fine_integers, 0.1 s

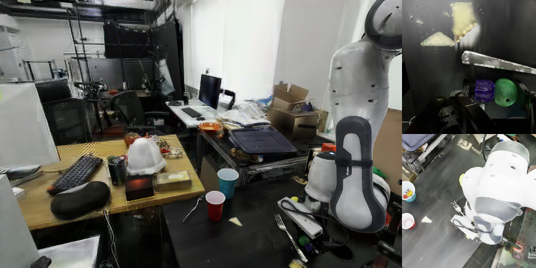R 369 8 17, 0 0 -100, 93 -37 0, 59. Camera 244 593 605, 70 -61 -36, -66 -75 0
36859,813,1662,-25985,-17622,13,5898

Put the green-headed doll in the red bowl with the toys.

36860,813,1662,-25978,-17632,34,1907
